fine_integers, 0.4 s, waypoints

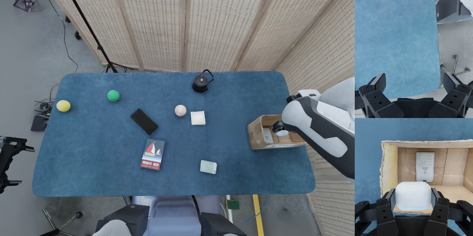R 506 -411 192, -1 1 -100, 18 -98 -1, 50. L 253 477 326, 0 0 -100, -100 1 0, 85. Camera 263 8 833, 36 4 -93, 11 -99 0
50562,-41119,19224,-31215,-2847,103,5008,25346,47655,32576,22127,-22277,-16,8496

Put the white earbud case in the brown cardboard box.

51628,-44038,9913,-31301,-2763,-63,1018,25344,47647,32579,22125,-22277,-17,8498
